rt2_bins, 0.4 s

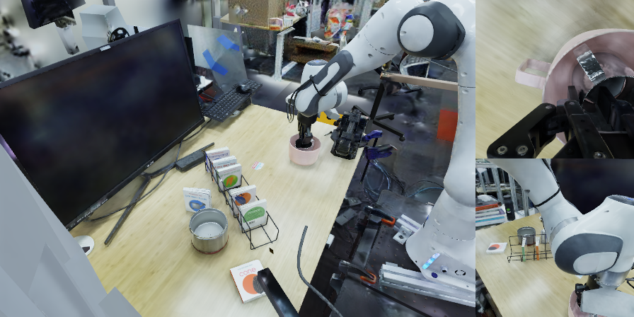R 515 -247 70, 2 -3 -100, -60 80 -4, 24. Camera 189 731 798, 42 -65 -63, -84 -55 0

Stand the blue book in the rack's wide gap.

0 128 128 128 128 128 128 183
